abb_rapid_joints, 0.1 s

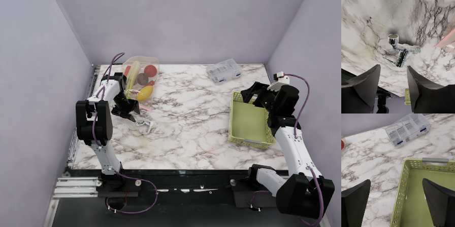R joints -10 58 41 -1 -17 13, 346 -305 238, 95 13 -29, 3 -95 -31, 89. L joints -1 105 79 -65 7 -71, 317 253 90, -4 -10 -99, 94 -34 0, 47. Camera -172 63 918, 52 0 -86, 0 -100 -1
T_ROB_R: MoveAbsJ [-10.1,57.5,41.4,-1.4,-16.7,13.4], vmax, fine, tool0;
T_ROB_R: g_MoveTo 88.8;
T_ROB_L: MoveAbsJ [-1.0,105.3,78.6,-64.9,6.8,-70.9], vmax, fine, tool0;
T_ROB_L: g_MoveTo 47.3;

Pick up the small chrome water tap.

T_ROB_L: MoveAbsJ [-0.8,105.4,79.4,-66.7,7.2,-71.4], vmax, fine, tool0;
T_ROB_L: g_MoveTo 46.4;
